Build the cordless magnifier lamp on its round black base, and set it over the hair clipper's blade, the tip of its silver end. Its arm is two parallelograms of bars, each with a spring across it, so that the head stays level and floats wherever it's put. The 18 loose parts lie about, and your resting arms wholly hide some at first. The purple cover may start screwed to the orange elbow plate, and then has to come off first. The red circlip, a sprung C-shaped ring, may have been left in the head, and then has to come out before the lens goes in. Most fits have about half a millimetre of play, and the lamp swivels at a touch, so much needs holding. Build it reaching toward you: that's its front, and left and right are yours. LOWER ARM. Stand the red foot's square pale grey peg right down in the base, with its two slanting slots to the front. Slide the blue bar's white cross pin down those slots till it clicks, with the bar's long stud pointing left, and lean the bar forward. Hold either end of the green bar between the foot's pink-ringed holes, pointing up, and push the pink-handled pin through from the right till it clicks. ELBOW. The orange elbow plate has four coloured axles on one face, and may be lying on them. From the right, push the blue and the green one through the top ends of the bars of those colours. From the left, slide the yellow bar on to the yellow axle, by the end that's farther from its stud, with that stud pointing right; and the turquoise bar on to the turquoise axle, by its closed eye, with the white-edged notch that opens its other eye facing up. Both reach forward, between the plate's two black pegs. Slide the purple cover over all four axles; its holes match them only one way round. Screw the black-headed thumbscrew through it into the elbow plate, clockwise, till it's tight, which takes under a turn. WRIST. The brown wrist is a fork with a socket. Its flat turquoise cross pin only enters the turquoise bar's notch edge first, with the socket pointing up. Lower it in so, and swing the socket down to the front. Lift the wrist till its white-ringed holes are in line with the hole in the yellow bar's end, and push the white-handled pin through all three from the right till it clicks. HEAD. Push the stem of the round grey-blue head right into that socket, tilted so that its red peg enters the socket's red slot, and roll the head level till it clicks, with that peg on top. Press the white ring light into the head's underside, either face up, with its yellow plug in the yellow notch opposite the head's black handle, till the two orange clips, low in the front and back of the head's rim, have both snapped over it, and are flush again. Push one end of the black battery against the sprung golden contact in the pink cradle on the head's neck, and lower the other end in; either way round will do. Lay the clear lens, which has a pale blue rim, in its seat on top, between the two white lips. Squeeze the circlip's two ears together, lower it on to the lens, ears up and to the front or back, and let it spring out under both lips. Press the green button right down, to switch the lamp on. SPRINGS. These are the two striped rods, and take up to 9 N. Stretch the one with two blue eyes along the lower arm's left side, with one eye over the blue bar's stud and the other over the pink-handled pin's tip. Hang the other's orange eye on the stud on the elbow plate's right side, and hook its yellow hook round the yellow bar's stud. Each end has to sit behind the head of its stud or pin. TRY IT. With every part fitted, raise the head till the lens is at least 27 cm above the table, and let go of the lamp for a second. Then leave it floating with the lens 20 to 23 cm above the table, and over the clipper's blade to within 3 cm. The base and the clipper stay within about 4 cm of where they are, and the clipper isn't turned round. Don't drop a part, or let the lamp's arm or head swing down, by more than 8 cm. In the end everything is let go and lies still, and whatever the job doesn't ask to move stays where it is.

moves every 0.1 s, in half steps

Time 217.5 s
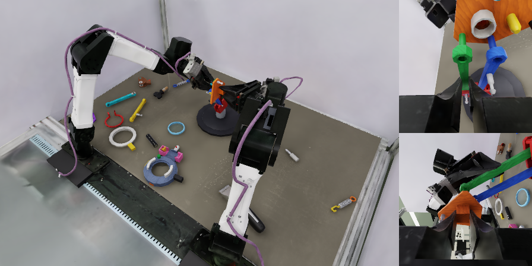C547 R517639430435501576501600499021 L513649447586517451451556433011

hold
R500502502498500502490
R497502504495500503490
R495502505
R493502507
R490502508500500500490
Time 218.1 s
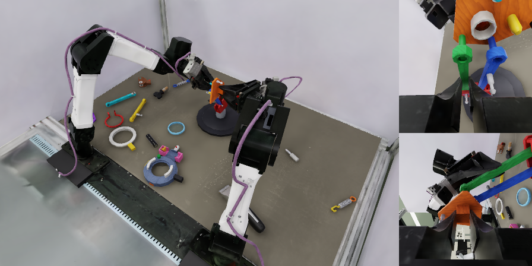C547 R516639430435501576500600498021 L513649447586517451451556433011

R488502508502500498490
R491502506
R495502503
hold
